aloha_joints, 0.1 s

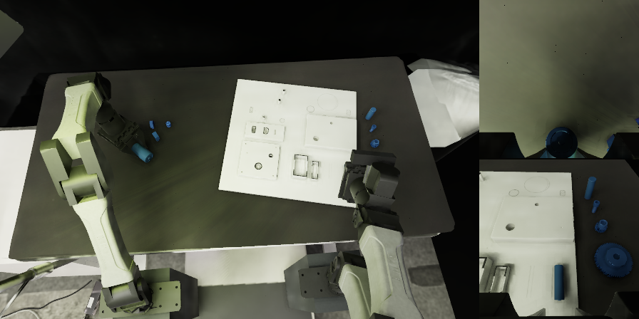R joints -19 51 19 -10 -5 -5, 235 -321 43, 73 -16 -67, -21 -98 1, 36. L joints 9 141 120 -81 9 -38, 399 257 24, -16 -18 -97, 73 -68 0, 30. Camera -20 -8 877, 40 -2 -92, -9 -100 -1
[0.150, 2.459, 2.101, -1.406, 0.154, -0.658, 0.41, -0.333, 0.889, 0.332, -0.176, -0.088, -0.095, 0.48]

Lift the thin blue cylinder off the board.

[0.150, 2.459, 2.101, -1.406, 0.154, -0.658, 0.00, -0.326, 0.963, 0.323, -0.092, -0.083, -0.089, 0.48]
